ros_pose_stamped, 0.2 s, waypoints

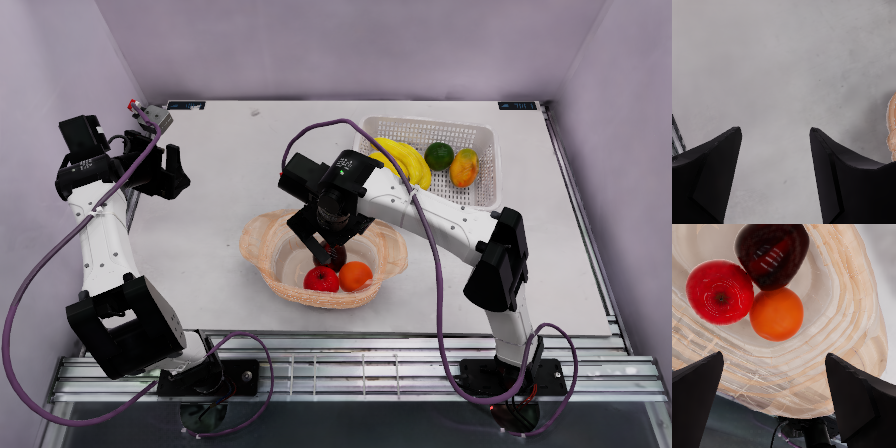R 220 36 174, 28 10 -96, 66 -74 11, 82. L 340 369 240, 74 -34 -59, -41 -91 0, 59. Camera -204 30 933, 52 2 -85, 0 -100 -2
right_pose: {position: {x: 0.2202, y: 0.0357, z: 0.1739}, orientation: {x: 0.921, y: 0.359, z: 0.148, w: 0.003}}
right_gripper: {position: 0.0825}
left_pose: {position: {x: 0.3403, y: 0.3691, z: 0.2399}, orientation: {x: 0.871, y: -0.188, z: 0.443, w: 0.098}}
left_gripper: {position: 0.0586}

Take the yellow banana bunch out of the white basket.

right_pose: {position: {x: 0.2523, y: -0.0024, z: 0.2065}, orientation: {x: 0.955, y: 0.265, z: 0.135, w: 0.016}}
right_gripper: {position: 0.0721}
left_pose: {position: {x: 0.3403, y: 0.3692, z: 0.2400}, orientation: {x: 0.871, y: -0.188, z: 0.444, w: 0.097}}
left_gripper: {position: 0.0589}
